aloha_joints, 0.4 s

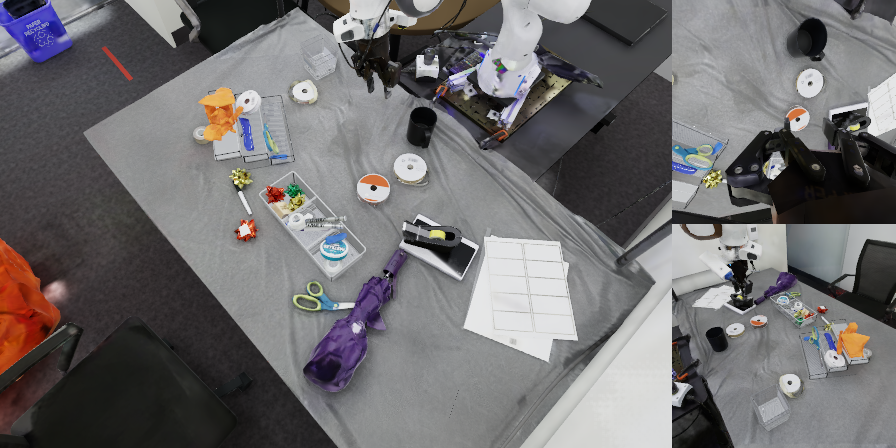R joints 6 -3 -25 -131 15 122 -37, 473 -107 276, -1 26 -97, -14 96 26, 52. Camera 1107 418 1129, -30 -33 -89, -74 67 0
[0.104, -0.057, -0.432, -2.279, 0.268, 2.124, -0.648, 0.59]

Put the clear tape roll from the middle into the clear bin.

[0.115, 0.206, -0.419, -2.066, 0.432, 2.154, -0.677, 0.59]
